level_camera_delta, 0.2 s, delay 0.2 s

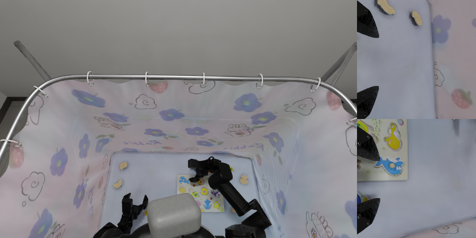R 68 1279 307, -50 87 2, 3 0 100, 70. L -252 1256 177, 9 64 76, 99 0 -12, 88. Camera 1343, 0 87 49, 100 0 0

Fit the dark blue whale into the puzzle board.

R530501528500522502501 L500500500
